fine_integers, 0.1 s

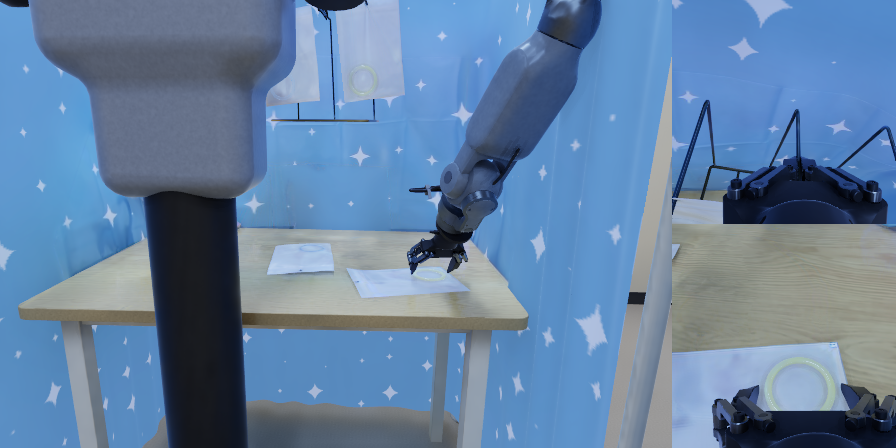R 309 -423 13, 64 9 -77, 15 -99 0, 88. L 616 -162 635, 62 -30 -73, -13 -95 27, 5. Camera -609 -239 339, 97 4 -23, 4 -100 0
30934,-42250,1343,-28986,-2220,-10547,8779,61625,-16240,63534,26671,-464,9579,502

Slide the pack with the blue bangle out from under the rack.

30994,-42091,2199,-28996,-2223,-10520,8940,61626,-16239,63530,26679,-474,9571,0
